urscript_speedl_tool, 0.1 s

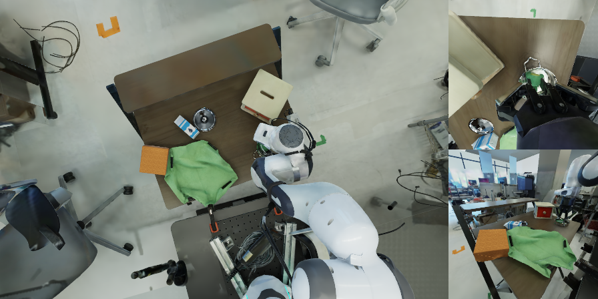R 190 1100 88, 0 100 0, 36 0 -93, 29. Camera 1126, 0 100 6, 100 0 0

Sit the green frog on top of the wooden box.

speedl(in_tool([0.004, -0.004, -0.150, 0.03, 0.00, 0.00]), a=5)
rq_move(255)
